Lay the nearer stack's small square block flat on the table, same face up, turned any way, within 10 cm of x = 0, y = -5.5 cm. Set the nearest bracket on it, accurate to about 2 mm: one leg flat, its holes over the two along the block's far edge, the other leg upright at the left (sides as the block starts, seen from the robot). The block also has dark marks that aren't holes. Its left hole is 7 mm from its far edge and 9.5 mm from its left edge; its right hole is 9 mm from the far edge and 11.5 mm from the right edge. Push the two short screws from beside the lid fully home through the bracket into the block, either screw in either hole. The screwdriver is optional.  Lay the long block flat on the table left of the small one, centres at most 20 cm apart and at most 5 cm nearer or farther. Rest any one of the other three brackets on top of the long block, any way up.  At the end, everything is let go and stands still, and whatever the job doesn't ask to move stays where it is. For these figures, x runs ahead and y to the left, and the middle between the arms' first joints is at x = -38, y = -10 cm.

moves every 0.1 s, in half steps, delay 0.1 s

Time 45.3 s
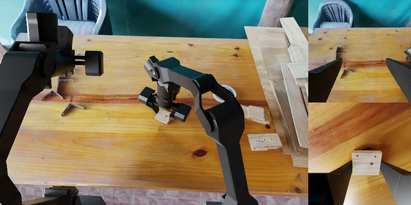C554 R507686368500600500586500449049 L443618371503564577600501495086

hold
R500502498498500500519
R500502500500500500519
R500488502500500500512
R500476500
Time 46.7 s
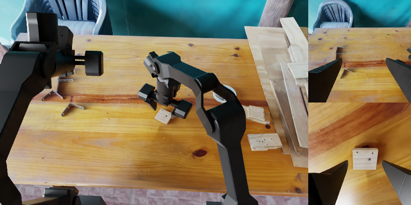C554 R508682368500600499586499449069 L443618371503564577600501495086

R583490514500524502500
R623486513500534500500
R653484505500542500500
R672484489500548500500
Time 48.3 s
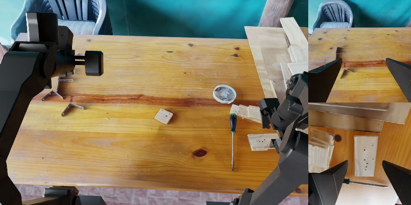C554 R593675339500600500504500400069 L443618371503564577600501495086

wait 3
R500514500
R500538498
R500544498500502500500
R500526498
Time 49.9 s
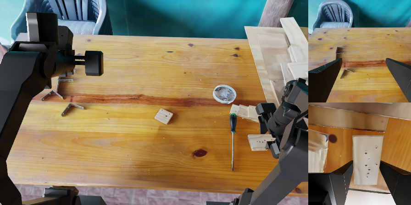C554 R592681339500600500503500400046 L443618371503564577600501495086

R500500500500500500494
R502492500500500500504
R500486498
R500476500
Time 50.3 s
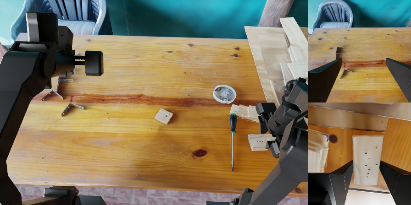C554 R592680339500600500503500400046 L443618371503564577600501495086

R498474500
R500472502
R500472500
R500472500
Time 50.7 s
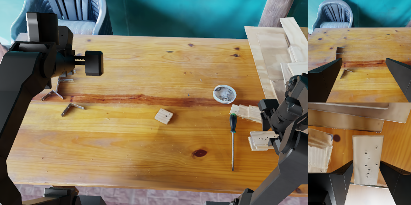C554 R592675339500600500503500400046 L443618371503564577600501495086

R500474500
R500472502
R500472502
R500472500
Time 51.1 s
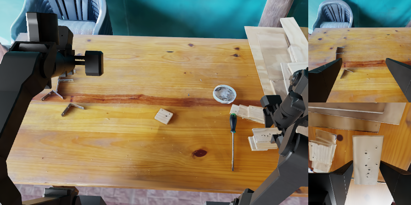C554 R593670339500600500503500400046 L443618371503564577600501495086

R502472500
R500474500
R500472500
R498472500
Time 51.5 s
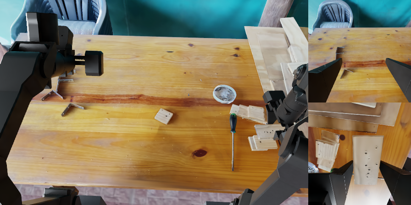C554 R593665339500600500503500400046 L443618371503564577600501495086

R500472500
R500472500
R500474500
R500472502
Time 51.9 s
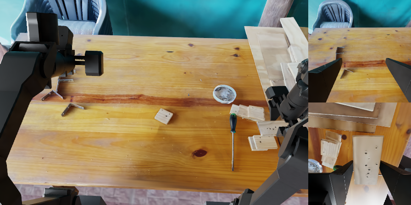C554 R593659339500600500503500400046 L443618371503564577600501495086

R500472500
R500484500
R500494500
hold
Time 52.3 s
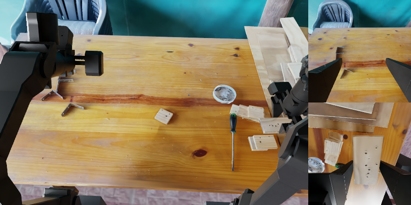C554 R593655340500600500503500400046 L443618371503564577600501495086

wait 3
R496500506
R485504521500494500500
R469508542500486500500
R448512562500478500500
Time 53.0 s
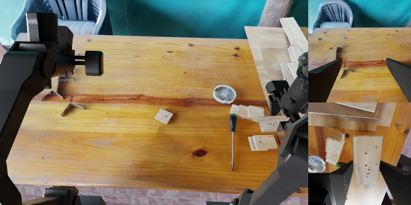C554 R591656342500600500506500400046 L443618371503564577600501495086

R427516577500472500500
R406520589500466500500
R382526593500462500500
R360530588500458500500
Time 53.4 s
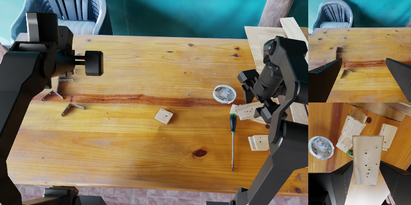C554 R575659358500600500527500404046 L443618371503564577600501495086

R337536578500456500500
R320540563502456500500
R309544544502456500500
R305546524500456500500
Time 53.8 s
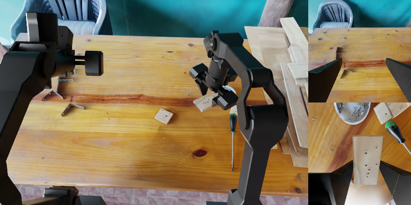C554 R541667372500600500555500416046 L443618371503564577600501495086

R306548502500458502500
R314548483500462500500
R331546468500464500500
R355538460500468500500
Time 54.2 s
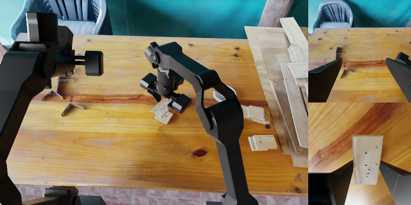C554 R499678371500600500578500438046 L443618371503564577600501495086

R383534458500474500500
R413526464500482500500
R450516478500490500500
R481506491
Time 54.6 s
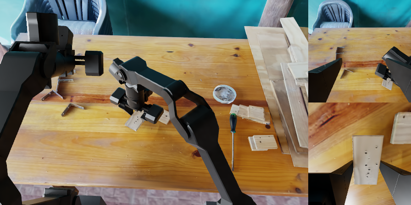C554 R482684364500600500586500449046 L443618371503564577600501495086

hold
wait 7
R500502502
R500508500
R500510500
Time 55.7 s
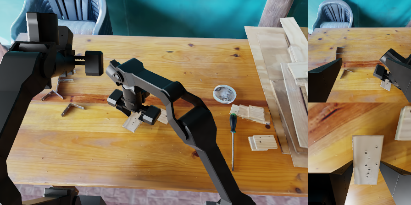C554 R481684364500600500586500450046 L443618371503564577600501495086

R502512498
R500510498
R500510498
R500506498
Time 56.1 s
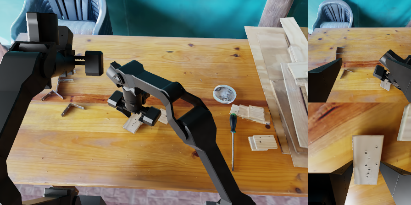C554 R481686363500600500586500450046 L443618371503564577600501495086

R502504500
hold
hold
hold
R500500500500500500522
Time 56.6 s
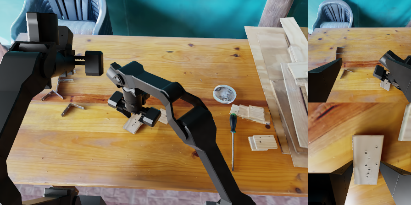C554 R481687363500600500586500450046 L443618371503564577600501495086

R500500500500500500522
R500488500500500500514
R500476500
R500478500
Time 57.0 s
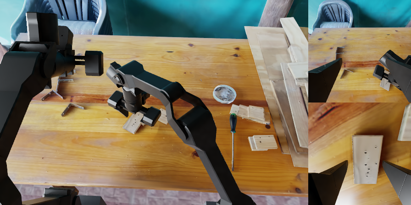C554 R481685364500600500586500450069 L443618371503564577600501495086

R500484500500484500500
R500486500500470500500
R500492500500440498500
R500496500502420498500
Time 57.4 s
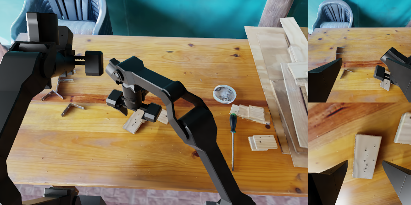C554 R481682363500600499593500463069 L443618371503564577600501495086

R500498500502410498500
R502502500500410498500
R500502500500446498500
R498500500500482500500
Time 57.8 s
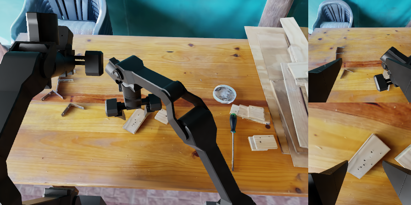C554 R481682363500600499598500520069 L443618371503564577600501495086

hold
hold
hold
hold
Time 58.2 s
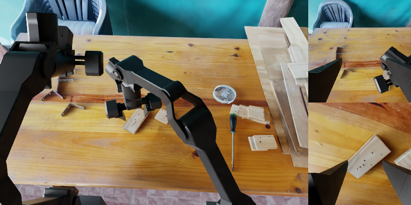C554 R481682364500600499597500523069 L443618371503564577600501495086

R509500509
R527498534504500504500
R557496566507498510500
R587494594511496511500
R616492610515494511500
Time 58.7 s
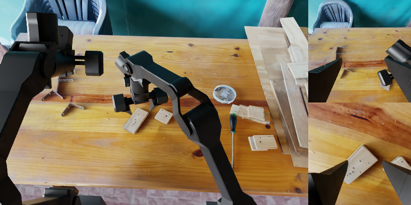C554 R491681375495600503597504524069 L443618371503564577600501495086

R641488616519492511500
R661486613521492511500
R676482603525492506500
R681482587526492502500
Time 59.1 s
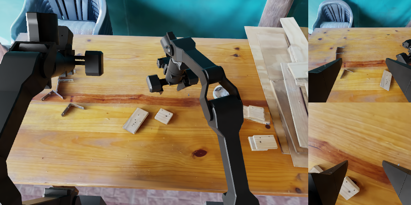C554 R517679395488598514595507529069 L443618371503564577600501495086

R673482568524494498500
R654484547520496495500
R618486529516496495500
R571492515510496497500
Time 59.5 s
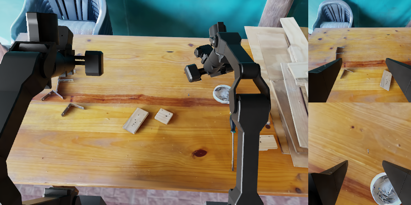C554 R550676408488595529594502533069 L443618371503564577600501495086

R526496504
hold
hold
hold
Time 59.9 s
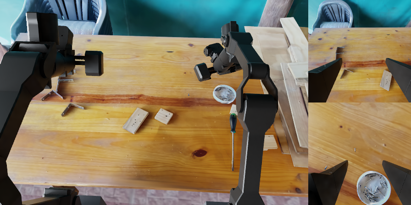C554 R556675409488594531594500535069 L443618371503564577600501495086

hold
R498502500500500500460 L500494500
R498502500500500500460 L500488500
R500500500500500500460 L500486500
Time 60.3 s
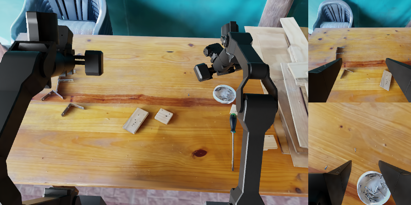C554 R556675409488594531594500535043 L443617371503564576600501495086

R502500500500502500482 L500488500
L500490500
L500490500494500504500
L500492500491500509500
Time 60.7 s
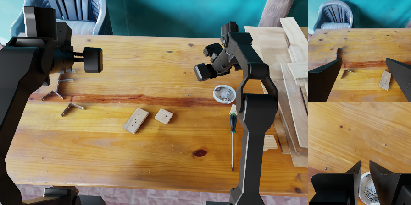C554 R556675409488594531594501535015 L443615371503565576600502495086

L500490500489502509500
L500492500487502511500
L500492498487502511500
L498492498487502511500
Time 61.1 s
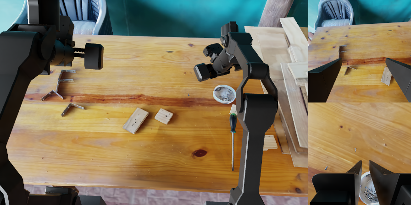C554 R556675409488594531594501535014 L443613371499571570599508494086

L498492498487502509500
L500492500487502509500
L500492500487502509500
L500492498487502511500
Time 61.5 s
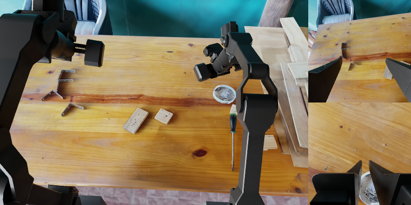C554 R556675409488594531594501535014 L443612371495577564599514491086

L500494498491536535500
L500498500492572559500
L498500500491590573500
L500500500491590571500
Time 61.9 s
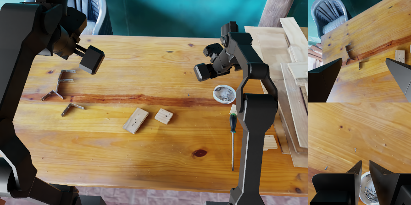C554 R556675409488594531594501535014 L443611371492579560583539460086

L500498500491588571500
L500500500491588571500
L500500500495554542500
L500500500499518514500
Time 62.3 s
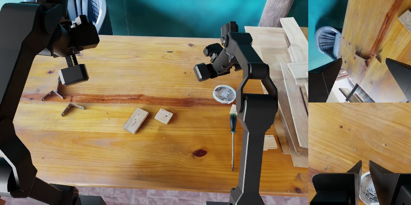C554 R556675409488594531594501535014 L443611371492580560522560423086

hold
hold
hold
hold
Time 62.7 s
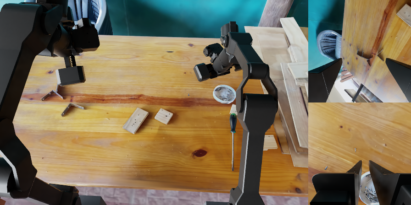C554 R556675409488594531594501535014 L443611371492579560518561423086

L499514508496502504500
L490554527487508515500
L481608547472516526500
L470656556460524535500
L463690547453530540500
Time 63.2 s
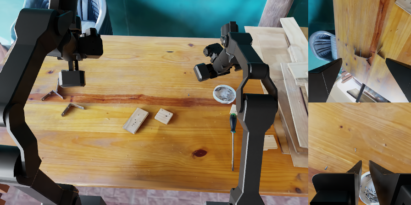C554 R556675409488594531594501535014 L440625377487585551505552415086

L456702527449536540500
L456698505446538536500
L461678485450536530500
L468640476459528521500
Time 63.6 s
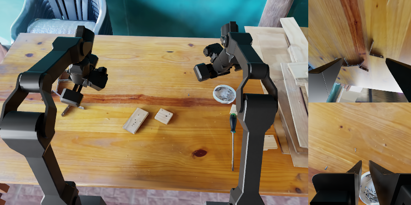C554 R556675409488594531594501535014 L432664380473593524473516405086

L480586479475518512500
L491532491490508505500
L498504498
hold
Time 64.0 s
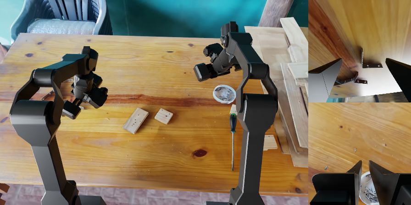C554 R556675409488594531594501535014 L429680377468594512461499408086

hold
hold
L500500500500500500460
L500498500500500500460
L500506502500498500460
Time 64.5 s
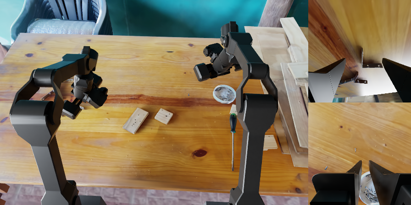C554 R556675409488594531594501535014 L429679377468594512461499408061

L498512502500498500464
L498514502502498500485
L500512502502500500493
L500510502500500500507
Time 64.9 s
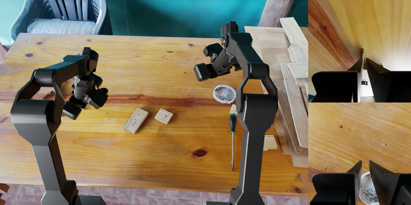C554 R556675409488594531594501535014 L429681378468594513462500407011

L498508502
L498508502
L498510500
L496510500
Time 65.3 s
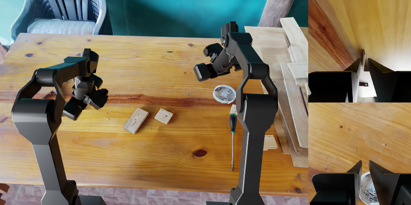C554 R556675409488594531594501535014 L428683378468594513462500407014

L496510500
L498510500
L498512500
L498512500
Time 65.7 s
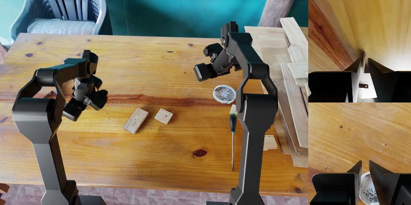C554 R556675409488594531594501535014 L428684378468594513462500407014

L496510500
L498510500
L498506498
hold
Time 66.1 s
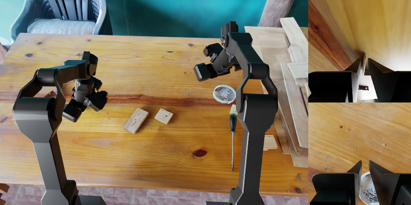C554 R556675409488594531594501535014 L427686378468594513462500407014

hold
hold
hold
L500502500500500500485
L500500500500500500485
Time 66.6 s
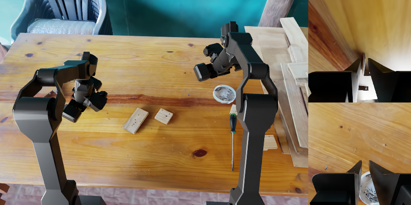C554 R556675409488594531594501535014 L427686378468594513462500407008

hold
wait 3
L500490500
L500476500
L500472500
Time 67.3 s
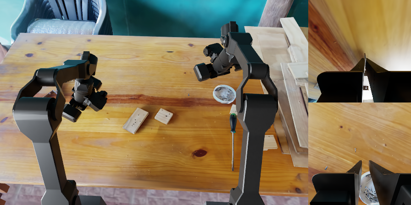C554 R556675409488594531594501535014 L427685378468594513462500407001

L500474500
L500476500
L500486500510468493499
L500496502521436488499
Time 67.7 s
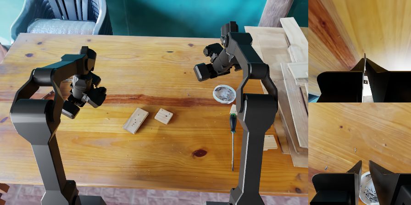C554 R556675409488594531594501535014 L427680378468594513465501406001

L500496500523446488499
L500490500520474493499
L500488500518490495499
L502488502518488495499
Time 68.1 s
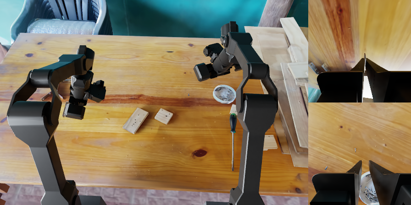C554 R556675409488594531594501535014 L427679378470594517494516401001

L500488502518488493499
L500488502518488493499
L500488500518490493499
L500488500518488493499
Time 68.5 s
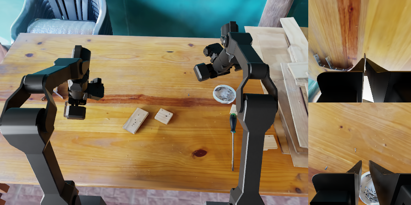C554 R556675409488594531594501535014 L427676379472592526503528404001

L500486502520488493499
L500488502518488493499
L500488500517490491499
L500488500517490491499
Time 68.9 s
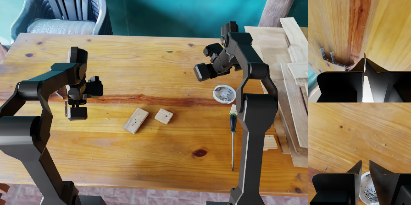C554 R556675409488594531594501535014 L427674379474590535512539409001

L500488500517490491499
L500488500517488491499
L500488502517490491499
L500488500517490491499
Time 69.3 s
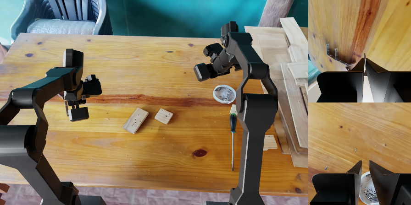C554 R556675409488594531594501535014 L427671379477587544521549415001

L500488500517490491499
L500488500515490489499
L500486502515490489499
L500488502517490489499
